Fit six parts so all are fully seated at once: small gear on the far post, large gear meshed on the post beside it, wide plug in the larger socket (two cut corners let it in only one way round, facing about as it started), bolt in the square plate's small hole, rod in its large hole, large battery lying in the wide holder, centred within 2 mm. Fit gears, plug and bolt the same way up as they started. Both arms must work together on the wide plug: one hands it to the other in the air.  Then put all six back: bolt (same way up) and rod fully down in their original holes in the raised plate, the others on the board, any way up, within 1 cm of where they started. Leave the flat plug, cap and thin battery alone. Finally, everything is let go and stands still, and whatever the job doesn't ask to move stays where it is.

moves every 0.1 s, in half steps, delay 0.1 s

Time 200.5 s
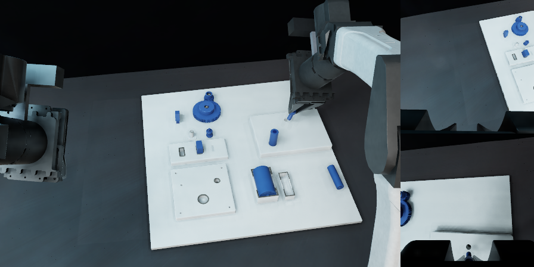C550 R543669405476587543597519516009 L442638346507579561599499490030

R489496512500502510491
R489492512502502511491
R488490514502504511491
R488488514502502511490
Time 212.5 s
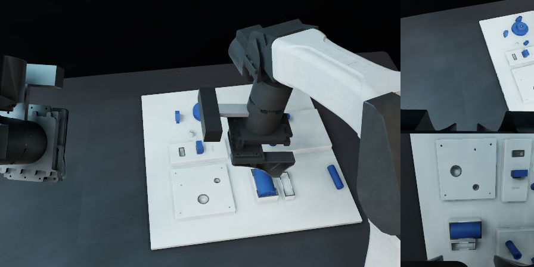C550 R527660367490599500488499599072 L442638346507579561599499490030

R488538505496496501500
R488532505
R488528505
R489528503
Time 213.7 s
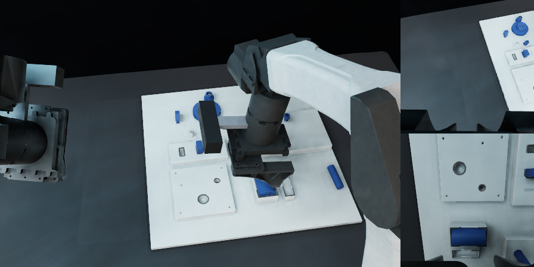C550 R527666366491600497486501599072 L442638346507579561599499490030

R490514500
R490508500
R492502500
R494500499
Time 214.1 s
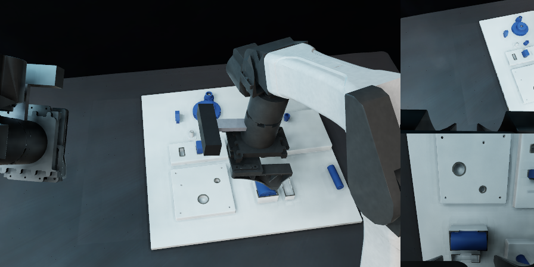C550 R526668366490599496486502599072 L442638346507579561599499490030

hold
hold
hold
hold
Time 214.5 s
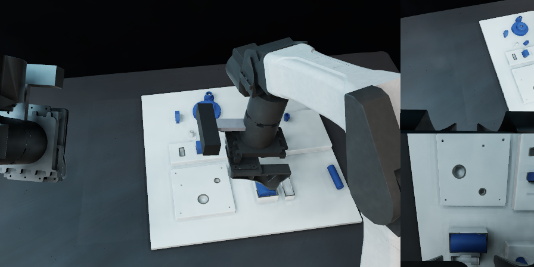C550 R526668366489599496486502599072 L442638346507579561599499490030

R498510500
R496518499501500502500
R496522501
R495520503503500505500
R494516507505500505500
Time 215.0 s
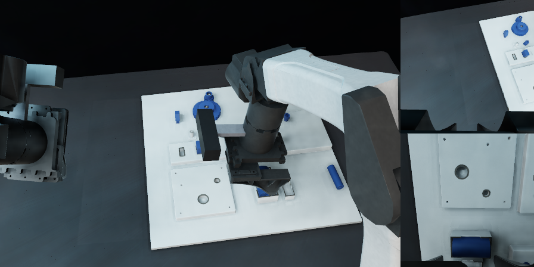C550 R525671365489599495486503599072 L442638346507579561599499490030

R494516509505500505500
R494512507
R494510509
R496508507
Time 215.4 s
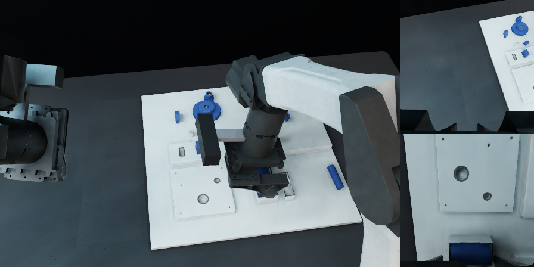C550 R525673365487599496485502599072 L442638346507579561599499490030

R497506505
R499504504
R500504502
R500502502
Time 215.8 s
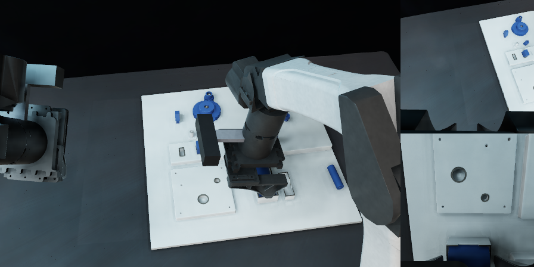C550 R524674366486599497485500599072 L442638346507579561599499490030

hold
hold
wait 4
R500500502502500500470
R500500502502500500470
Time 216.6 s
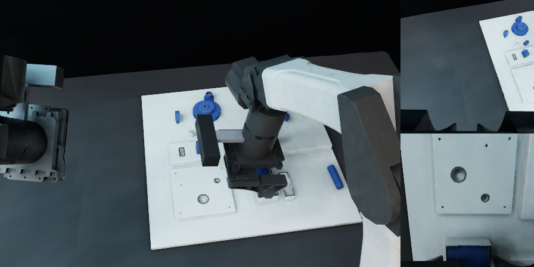C550 R524674366486599497485501599066 L442638346507579561599499490030

R500500500500500500483
R500500500500500500489
R500500500500500500489
R500500500500500500489
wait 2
R498464508505500503490
R494430515511500505490
R495414511511500505490
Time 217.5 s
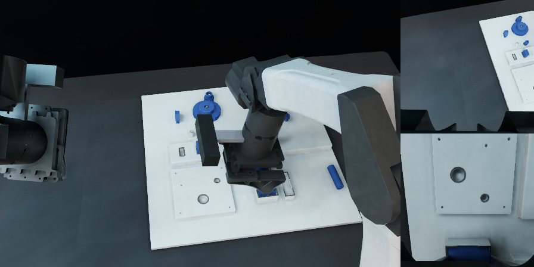C550 R524674366486599497485501599054 L442638346507579561599499490030

R498400508509500504490
R527404507511500505490
R555412503514500503490
R552432498510500502490
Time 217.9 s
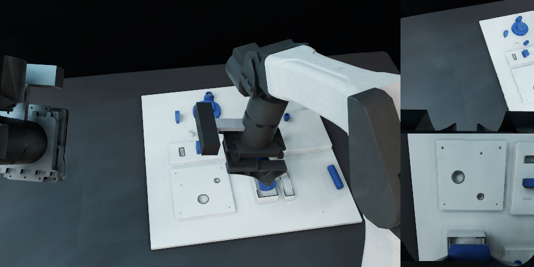C550 R524666367485599499485499599054 L442638346507579561599499490030

R570452498508500500490
R579472498509496498490
R593480500511494498490
R573480497509496498490
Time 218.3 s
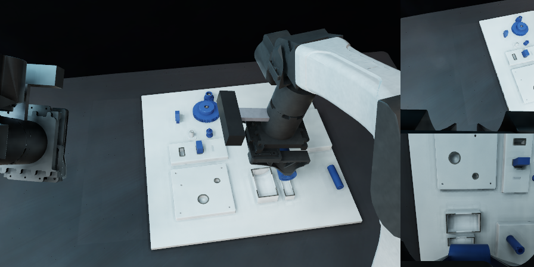C550 R535662368484599503487495599054 L442638346507579561599499490030

R550500504506494499490
R532516506504492499490
R528528505500492498490
R529528507
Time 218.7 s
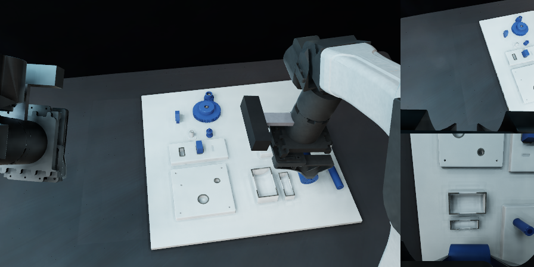C550 R543665368485599503485495599054 L442638346507579561599499490030

R521528513500498498490
R513528513
R505526512498498500490
R506518510
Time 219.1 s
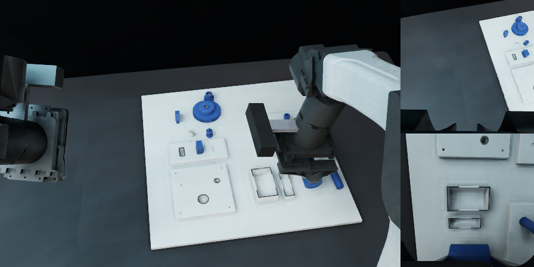C550 R545669369485599502484496599054 L442638346507579561599499490030

R507514506
R508514502498500500490
R508512500
R509514496494500499490
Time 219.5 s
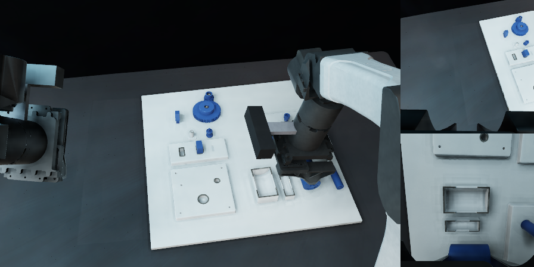C550 R545672370485599501484497599054 L442638346507579561599499490030

R508512494494500499490
R508510494
R507506496
R509504496
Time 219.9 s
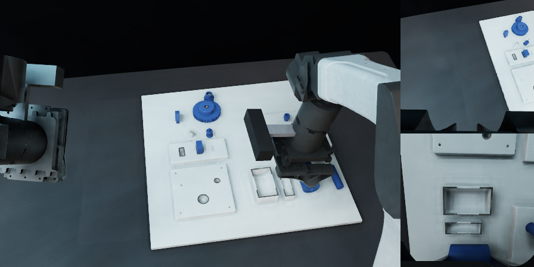C550 R545674369486599499484499599054 L442638346507579561599499490030

R509502498
R509502498
R507502498
R509502498
R507502498
R505502497
R503500497
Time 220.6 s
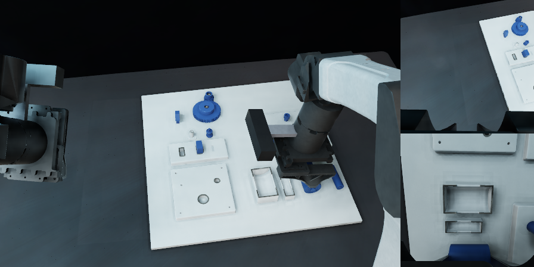C550 R546674369486599499484499599054 L442638346507579561599499490030

hold
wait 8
R501500496498500500520
R500500498498500500520
R501500496498502500516
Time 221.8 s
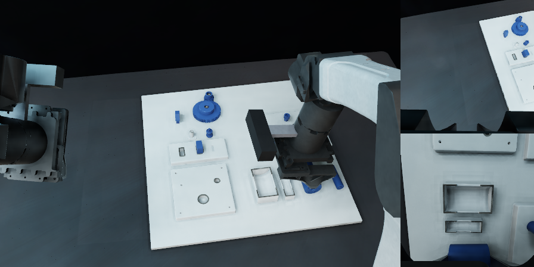C550 R546674369486599499484499599066 L442638346507579561599499490030

hold
hold
hold
hold
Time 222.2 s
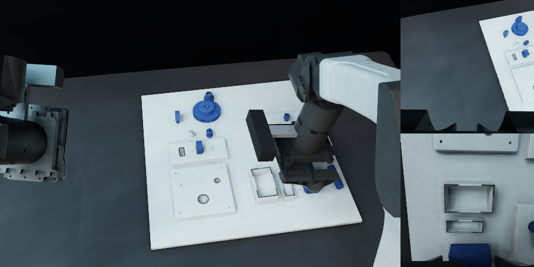C550 R546674369486599498484499599074 L442638346507579561599499490030

R500490500
R500480502
R500470502
R498458508
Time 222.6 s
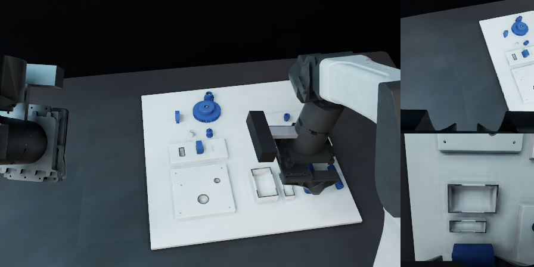C550 R546674367486599496484502599074 L442638346507579561599499490030

R498450516506500501500
R497444522508500500500
R497454520510500500500
R498464518510500500500
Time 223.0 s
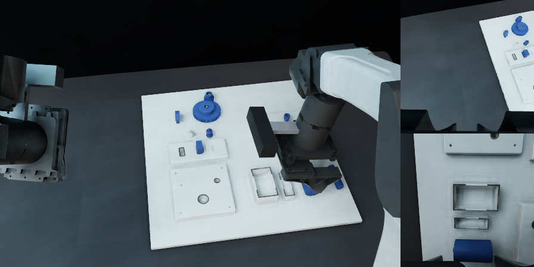C550 R546671367487599494484504599074 L442638346507579561599499490030

R498470516510500500500
R498470518510500500500
R497470520512500501500
R497470522512500501500
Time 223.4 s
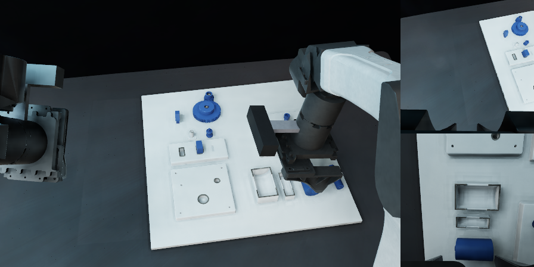C550 R546670366487599493484505599074 L442638346507579561599499490030

R497472520512500501500
R498476516510500500500
R500484510508500502500
R499492506
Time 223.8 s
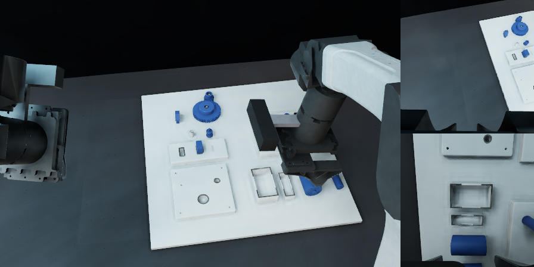C550 R546667368486599497484501599074 L442638346507579561599499490030

hold
hold
hold
R496460509506502501500
R491422519514506503500
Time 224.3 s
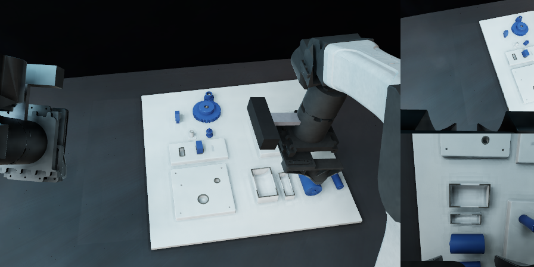C550 R546666369486599498484500599074 L442638346507579561599499490030

R473438535512518509500
R457476541507532514500
R446514534498542518500
R432534533492546523500
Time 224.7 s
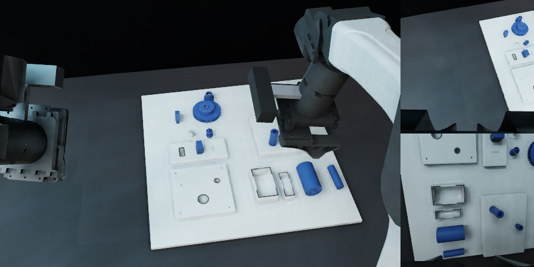C550 R544655376483598510493489599074 L442638346507579561599499490030

R426536544496548524500
R425528554500550525500
R424524560504550526480
R423524562504550528481
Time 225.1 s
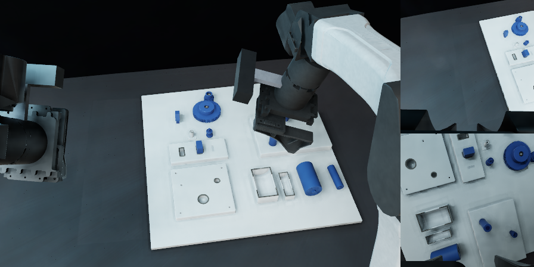C550 R536657381478597514516489598068 L442638346507579561599499490030

R424526560504552528493
R424528560502552527508
R421526561504552528500
R423526564504550526500
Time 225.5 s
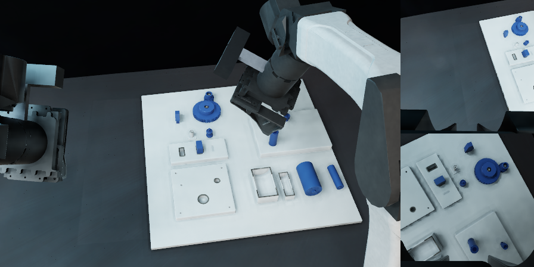C550 R527657389473593525540488591055 L442638346507579561599499490030

R425526564504550526500
R426526567505552524500
R430528568505554522500
R434530568506554520500
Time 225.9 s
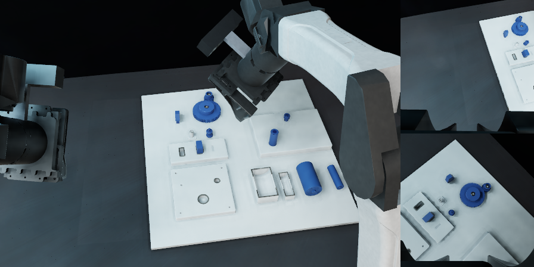C550 R515657398468588536563492577055 L442638346507579561599499490030

R437530567508554518500
R438530567508556518500
R440530568506554518500
R440530568506554518500
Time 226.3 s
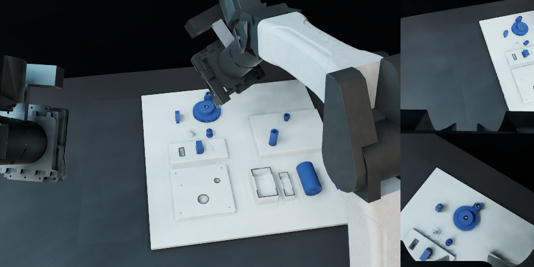C550 R506657406470583547580495559055 L442638346507579561599499490030

R453544559504544515500
R464558547503536511500
R477572534499524506500
R485578529498516501500
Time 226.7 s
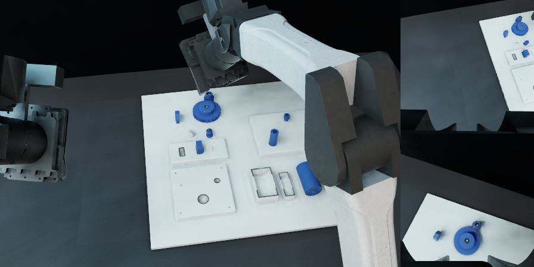C550 R501658412473580554589499546055 L442638346507579561599499490030

R488578524498510500500
R487576521
R488566516
R489570510
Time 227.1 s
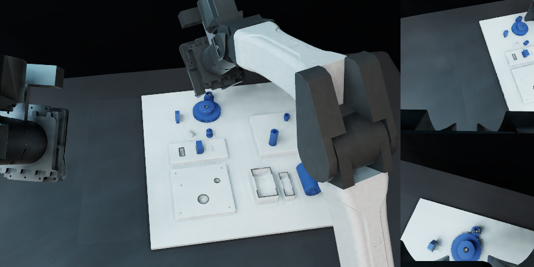C550 R500663415474579556591500542055 L442638346507579561599499490030

R492574506495502497500
R493578504495502497500
R494578499493502496500
R497580495493502496500
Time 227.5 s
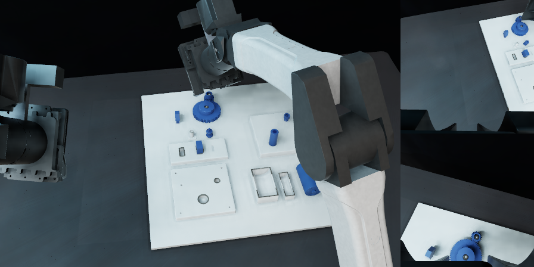C550 R499664418474577558591500542055 L442638346507579561599499490030

R498584493493502496500
R498586489491502496500
R498584489491502496500
R498580489491502496500
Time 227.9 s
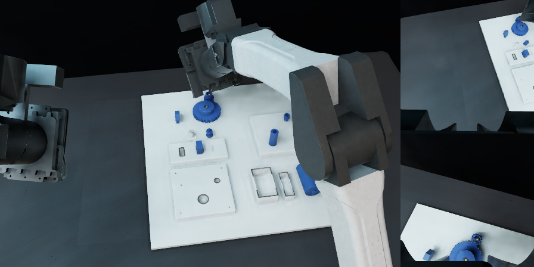C550 R499666418473576559591500542055 L442638346507579561599499490030

R498580489491502496500
R499580487491502496500
R499578485489502495500
R501576486489502495500
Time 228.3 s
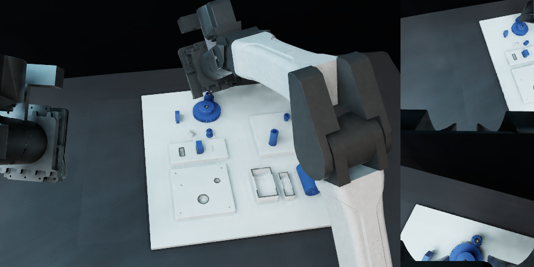C550 R499667419473576560591500542055 L442638346507579561599499490030

R499572485489502495500
R499572485489502495500
R501574486489502493500
R502566484489502493500
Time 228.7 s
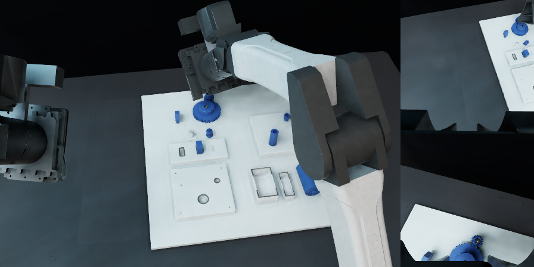C550 R499669419473576559591500541055 L442638346507579561599499490030

R501544488493500496500
R499512498
hold
hold
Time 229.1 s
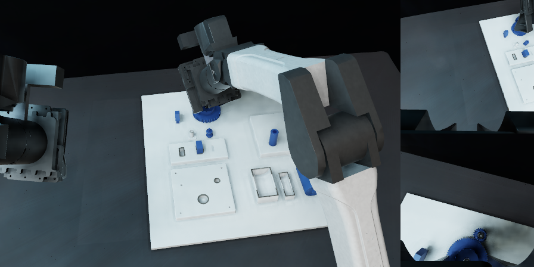C550 R499676417475579556591500541054 L442638346507579561599499490030

hold
R500500500500500500463
R500500500500500500463
R500500500500500500477
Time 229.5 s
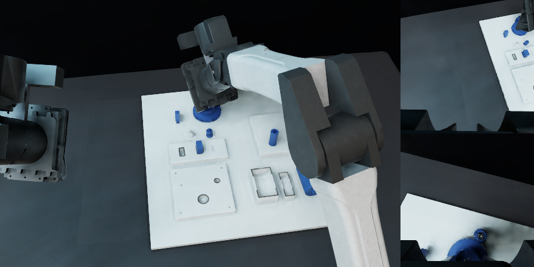C550 R499676417475579556591500541035 L442638346507579561599499490030

R504500501499500498489
R506500501499500498489
R506500501499500498489
R506500501
hold
R499454506506500501490
R495410511511500505490
R498396510509500504490
R498384508509500504490
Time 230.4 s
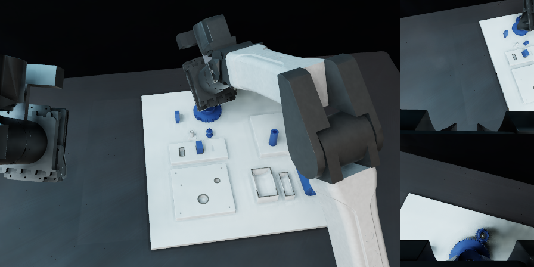C550 R498675417475579556591500541030 L442638346507579561599499490030

R519386509509504504490
R538390511511508505490
R565400522513514505490
R584404535519518507490
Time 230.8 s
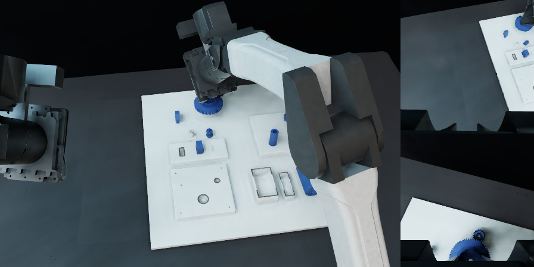C550 R500670417476580555592500540030 L442638346507579561599499490030

R572408536521516507490
R571418529519516507490
R571430523515514506490
R558436516515512506490
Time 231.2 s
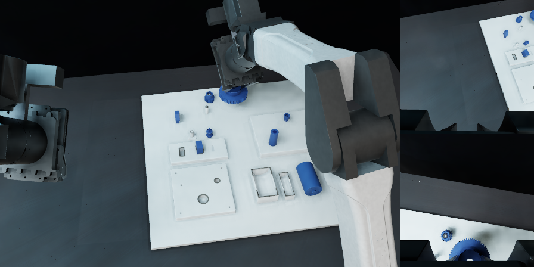C550 R515667422483579559596499529030 L442638346507579561599499490030

R562440517513512505490
R574440518515514506490
R561436519515512506490
R563452519513512505490
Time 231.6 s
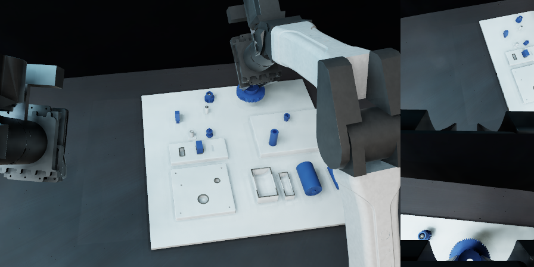C550 R524668424487580559597499523030 L442638346507579561599499490030

R561466521511512505490
R554474517509510504490
R546490523509508504490
R534502529509506504490
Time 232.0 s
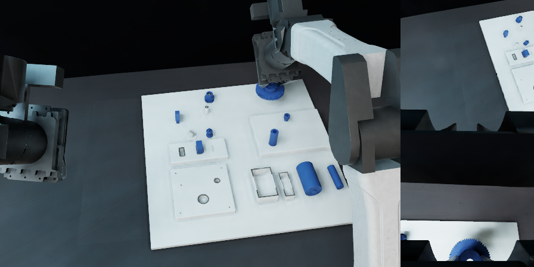C550 R535668425492580560599499515030 L442638346507579561599499490030

R520512529507504504490
R508522527505502503490
R500518525505500503490
R497504528509500504490
